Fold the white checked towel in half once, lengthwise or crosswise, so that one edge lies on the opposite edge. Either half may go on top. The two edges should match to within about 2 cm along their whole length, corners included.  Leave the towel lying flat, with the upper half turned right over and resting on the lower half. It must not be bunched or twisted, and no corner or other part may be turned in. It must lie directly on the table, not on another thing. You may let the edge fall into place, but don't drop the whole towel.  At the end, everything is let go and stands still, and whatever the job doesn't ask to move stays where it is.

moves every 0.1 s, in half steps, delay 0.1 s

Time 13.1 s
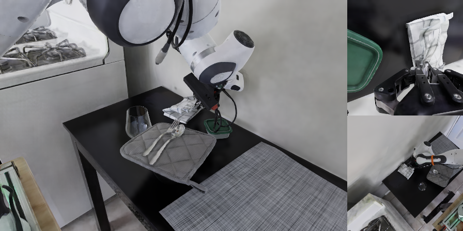C534 R526618442474586543441451564009e480503332

hold
hold
R498500498498500500517
R498500498498500500517
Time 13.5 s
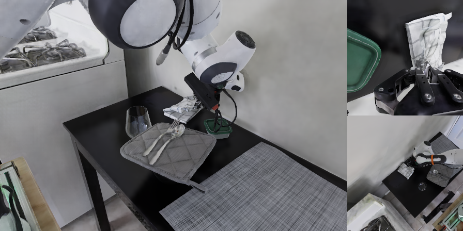C534 R526618442473586543441450563009e481503332

R498500498498500500517
R500500498498500498508
hold
hold
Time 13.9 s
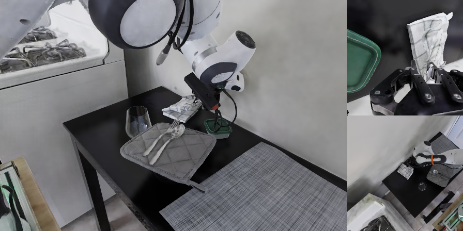C534 R526618442473586543441450563026e481503332

hold
hold
hold
hold
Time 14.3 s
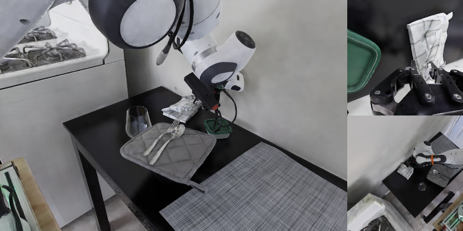C534 R525618442473586543441450563026e480503332

hold
R508480486
R514462476
R510436466
R502418454
R486402446498500504506
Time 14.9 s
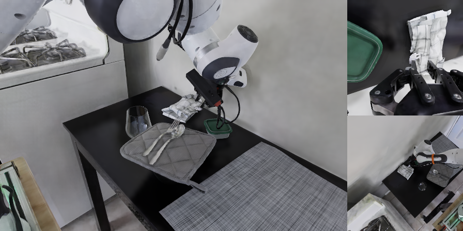C534 R529612441475587543440451563026e479499330

R472392442500500504506
R462388440500500504507
R458388438
R462424448
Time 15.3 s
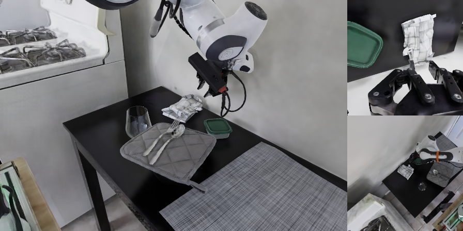C534 R528597436475586544441451564033e475491326

R468458460
R472488472
R476504482
R484506490
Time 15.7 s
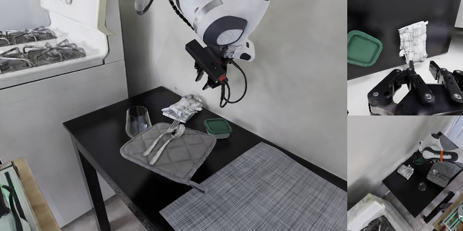C534 R525590432475587543441451564034e469483322

R494500496
R502494500
R504492504
R504494504
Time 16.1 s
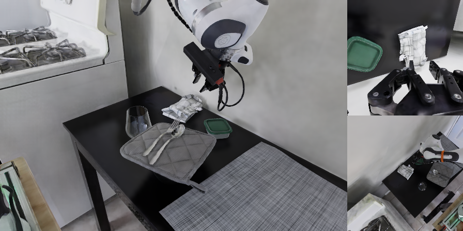C534 R524590430473586543441450563034e469483321

R502496504
R502500504
hold
hold
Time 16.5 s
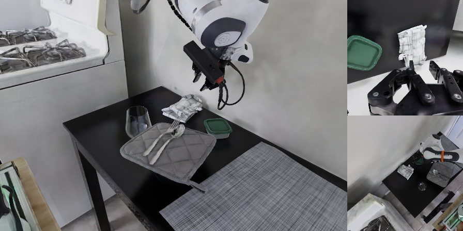C534 R524590430473586543441450563034e469483321

hold
hold
hold
hold
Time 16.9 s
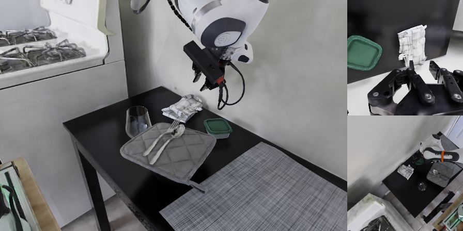C534 R524590430473586543441450563034e469483321

hold
hold
hold
hold
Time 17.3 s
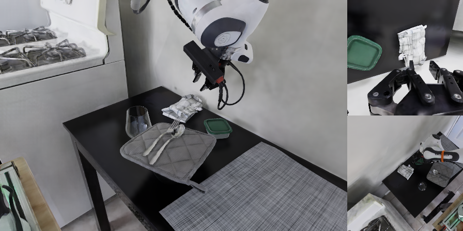C534 R524590430473586543441450563034e469483321

hold
hold
hold
hold
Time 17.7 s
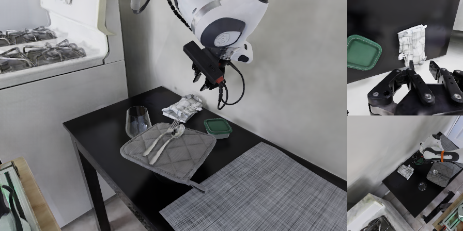C534 R524590431474586543441450563034e469483321

done
